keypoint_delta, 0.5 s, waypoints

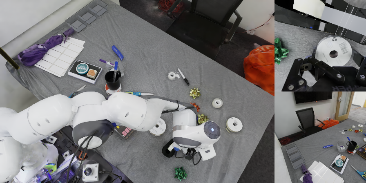R 280 1041 194, 0 100 0, 44 0 90, 88. Camera 1052, 0 89 45, 100 0 0

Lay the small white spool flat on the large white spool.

R497500500499500500499500500
